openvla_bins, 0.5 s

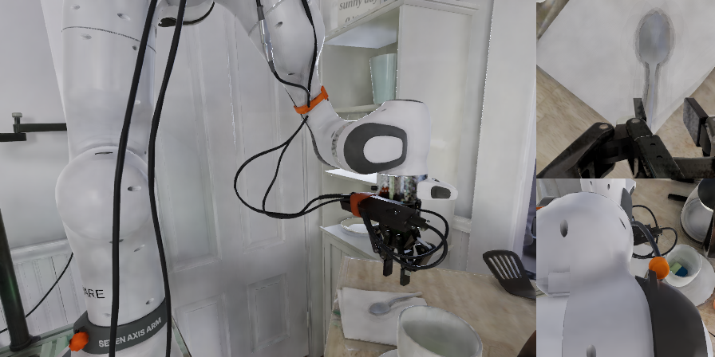R 264 199 551, 4 98 20, -47 -16 87, 36. Camera 390, -4 -98 -21

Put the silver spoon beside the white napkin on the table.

128 130 128 128 127 128 105
